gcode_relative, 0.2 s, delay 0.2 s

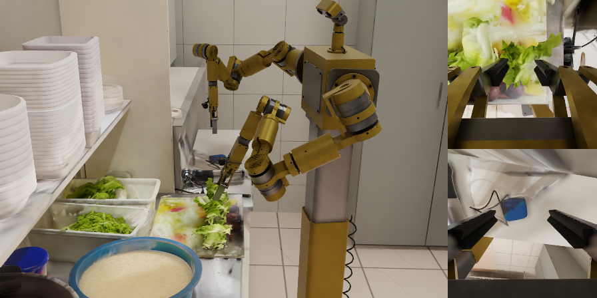R 364 -462 89, -1 1 -100, 0 -100 -1, 91. L 408 159 51, 42 -6 -91, -13 -99 1, 49. Camera 556 1836 842, -10 -93 -34, -99 10 0

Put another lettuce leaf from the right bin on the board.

T2 G91 G1 X0.5 Y0.7 Z0.1 A0.4 B-0.3 C0.5 S71.9
